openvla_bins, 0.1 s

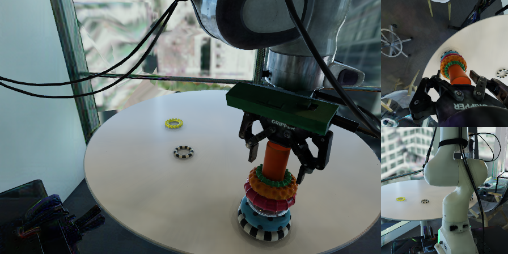R 156 82 447, -2 89 46, -74 -32 58, 88. Camera 417, 0 -88 -47

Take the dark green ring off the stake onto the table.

128 128 128 128 128 128 255
